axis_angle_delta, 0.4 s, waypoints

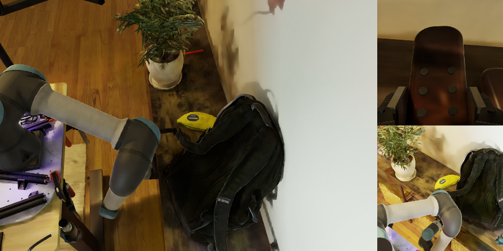R 547 1 108, 91 3 -41, 4 -100 3, 41. Camera 469 -583 1333, 11 56 -82, 98 -20 0

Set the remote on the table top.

position: -0.6 0.6 -0.1; rotation: 0.11 0.99 -0.01 5.6; gripper: 0.1
